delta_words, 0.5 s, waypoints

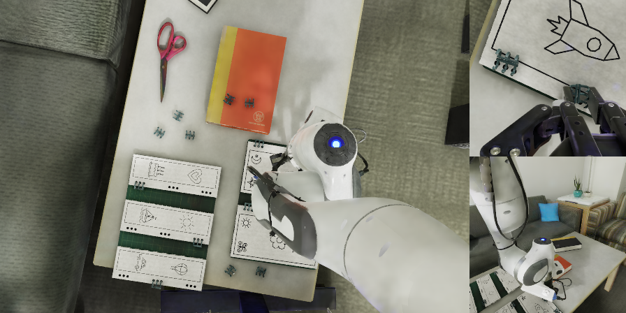R 187 933 45, 1 100 -1, -96 0 -30, 22. Camera 965, 5 100 5, 100 -5 0

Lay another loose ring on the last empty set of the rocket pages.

R up 4 away 2 tipaway 0 open 26
